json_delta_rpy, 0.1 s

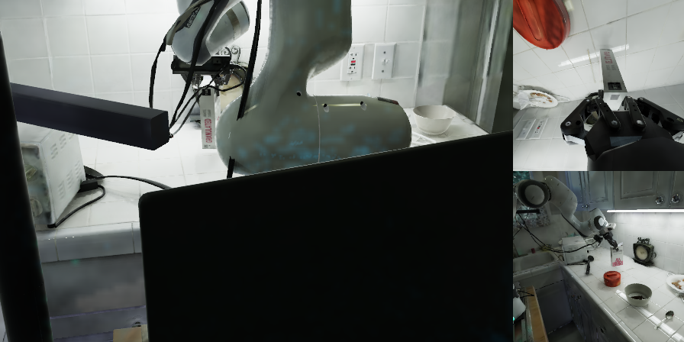R 759 56 185, 44 -13 -89, 25 97 -2, 37. Camera -701 209 648, 89 -17 -43, -19 -98 0

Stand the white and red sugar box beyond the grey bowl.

{"arm": {"position": {"x": 0.3, "y": -11.8, "z": 0.0}, "rotation": {"roll": 0.0, "pitch": 0.1, "yaw": 0.4}, "grip": 0.00}}
